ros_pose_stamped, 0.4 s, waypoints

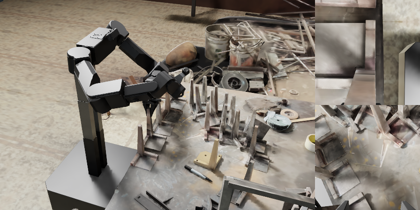R 561 -252 407, 17 68 -71, 85 -47 -25, 39. L 370 -154 163, 6 -44 -89, -100 -2 -5, 20. Camera 923 -1520 1234, -29 77 -56, 94 35 0
right_pose: {position: {x: 0.5611, y: -0.2520, z: 0.4069}, orientation: {x: -0.821, y: -0.428, z: -0.251, w: 0.282}}
right_gripper: {position: 0.0388}
left_pose: {position: {x: 0.3701, y: -0.1537, z: 0.1628}, orientation: {x: 0.691, y: -0.685, z: 0.181, w: 0.142}}
left_gripper: {position: 0.0204}

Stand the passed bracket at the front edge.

right_pose: {position: {x: 0.5611, y: -0.2518, z: 0.4068}, orientation: {x: -0.821, y: -0.429, z: -0.251, w: 0.282}}
right_gripper: {position: 0.0401}
left_pose: {position: {x: 0.3745, y: -0.1461, z: 0.1510}, orientation: {x: 0.694, y: -0.685, z: 0.177, w: 0.136}}
left_gripper: {position: 0.0645}
